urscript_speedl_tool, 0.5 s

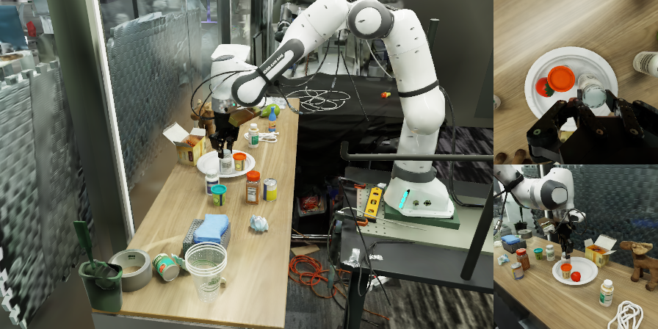R -77 685 1343, -1 100 0, -60 0 -80, 39. Camera 769, 0 48 88, 100 0 0

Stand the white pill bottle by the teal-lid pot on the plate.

speedl(in_tool([0.000, -0.001, 0.001, 0.00, 0.00, 0.00]), a=5)
rq_move(255)
